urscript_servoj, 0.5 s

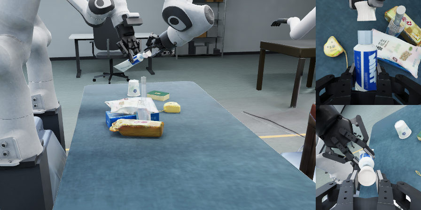R joints -3 21 11 -102 49 87 -130, 495 17 302, -51 72 -47, 77 14 -62, 28. L joints -5 -23 -10 -153 -37 146 23, 436 102 262, 25 -35 -90, -82 -58 0, 27. Camera 278 -1250 477, 18 93 -30, 98 -19 0
servoj([-0.0438, 0.3725, 0.1990, -1.7782, 0.8489, 1.5158, -2.2696]) # right
rq_move(172) # right
servoj([-0.0829, -0.3943, -0.1783, -2.6758, -0.6430, 2.5410, 0.4049]) # left
rq_move(173) # left

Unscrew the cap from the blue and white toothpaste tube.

servoj([-0.0723, 0.3926, 0.1936, -1.7170, 0.8307, 1.4646, -2.2561]) # right
rq_move(218) # right
servoj([0.0004, -0.3222, -0.3084, -2.7190, -0.5478, 2.6390, 0.0590]) # left
rq_move(220) # left
